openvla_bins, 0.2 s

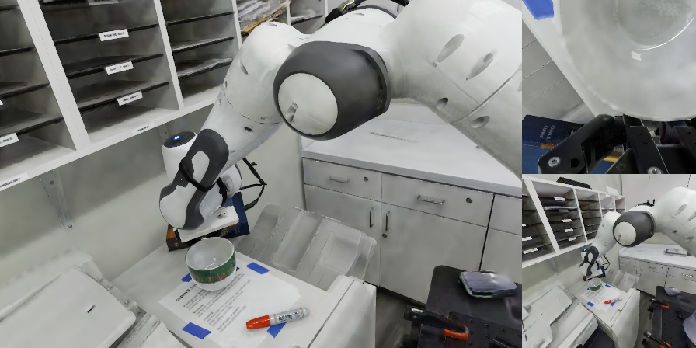R -149 196 927, 7 79 61, -91 30 -28, 18. Camera 622, -13 -88 -46

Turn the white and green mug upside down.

146 127 127 134 169 150 0
